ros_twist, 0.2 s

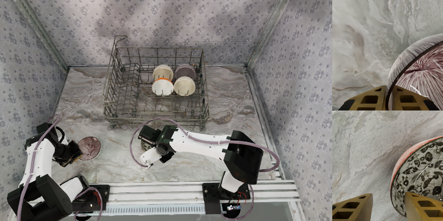R 158 -25 73, 15 11 -98, 79 58 18, 34. L 149 349 59, 13 -15 -98, 65 -74 20, 4. Camera -119 -48 902, 51 0 -86, -2 -100 -1

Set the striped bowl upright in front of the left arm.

right_twist: {linear: {x: 0.007, y: 0.008, z: -0.029}, angular: {x: 0.00, y: 0.00, z: 0.00}}
right_gripper: {position: 0.034}
left_twist: {linear: {x: -0.001, y: -0.001, z: -0.006}, angular: {x: -0.01, y: 0.01, z: 0.00}}
left_gripper: {position: 0.000}
